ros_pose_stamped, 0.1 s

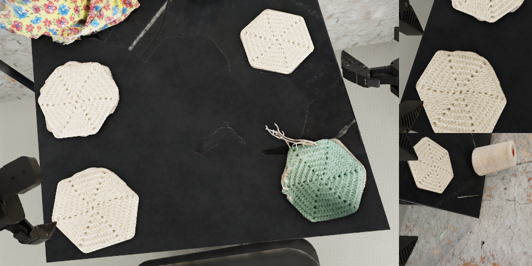R 484 -342 136, 78 23 -58, 28 -96 -1, 108. L 284 328 61, 15 -13 -98, -95 -30 -11, 97. Camera 136 -19 853, 29 2 -96, -14 -99 -6
right_pose: {position: {x: 0.4842, y: -0.3420, z: 0.1361}, orientation: {x: -0.880, y: -0.125, z: -0.453, w: 0.068}}
right_gripper: {position: 0.1078}
left_pose: {position: {x: 0.2843, y: 0.3284, z: 0.0607}, orientation: {x: 0.800, y: -0.591, z: 0.099, w: 0.006}}
left_gripper: {position: 0.0975}

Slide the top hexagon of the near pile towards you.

left_pose: {position: {x: 0.2755, y: 0.3316, z: 0.0464}, orientation: {x: 0.787, y: -0.613, z: 0.066, w: 0.004}}
left_gripper: {position: 0.0968}
